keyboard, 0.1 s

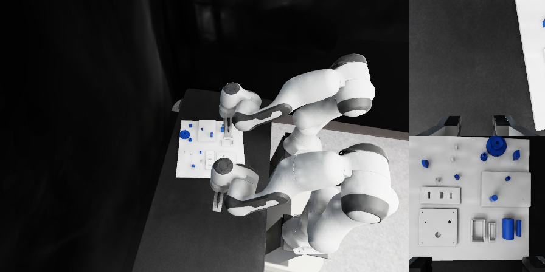R 114 1067 732, -1 100 4, 1 -4 100, 77. L 69 1098 378, 0 100 0, 18 0 98, 27. Camera 1298, 0 85 53, 100 0 0

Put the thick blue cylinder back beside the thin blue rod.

-
